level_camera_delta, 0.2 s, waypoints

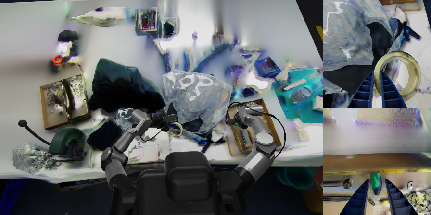R 545 1298 375, 12 99 3, -20 0 98, 33. L 64 1187 342, 69 71 10, 15 0 -99, 13. Camera 1328, -1 93 36, 100 1 0

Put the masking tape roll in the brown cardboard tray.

R500494500500500500499 L500500500500500500487
